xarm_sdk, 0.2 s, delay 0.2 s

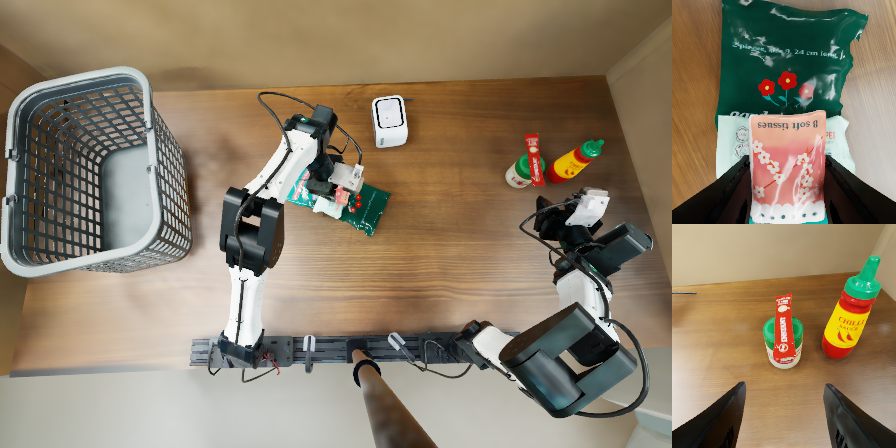R 313 -462 152, 90 -8 -44, -9 -100 -2, 60. L 400 42 57, -13 -30 -94, -94 35 2, 46. Camera 43 34 905, 29 1 -96, -2 -100 -2
right.set_servo_cartesian([312.9, -462.4, 152.1, -177.3, -64.0, -7.9])
right.set_gripper_position(502)
left.set_servo_cartesian([399.6, 42.0, 57.3, 178.9, -19.3, -110.3])
left.set_gripper_position(385)

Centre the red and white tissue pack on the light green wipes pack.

right.set_servo_cartesian([310.8, -460.4, 151.1, -178.2, -64.1, -6.4])
left.set_servo_cartesian([396.4, 51.2, 57.2, 178.8, -19.3, -110.4])
left.set_gripper_position(359)
